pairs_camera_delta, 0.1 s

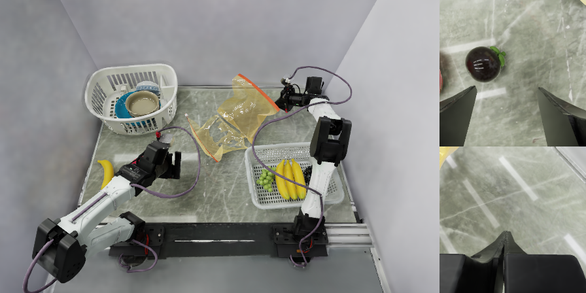R 259 -202 1119, -75 -23 62, 57 -69 44, 0. L -195 84 929, 16 -18 97, 98 11 -14, 75. Camera 962, 1 -51 -86

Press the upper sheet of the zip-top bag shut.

L: position x=+29 y=-25 z=-12 rotation rx=+1.7 ry=-1.6 rz=-14.3 grip=-1
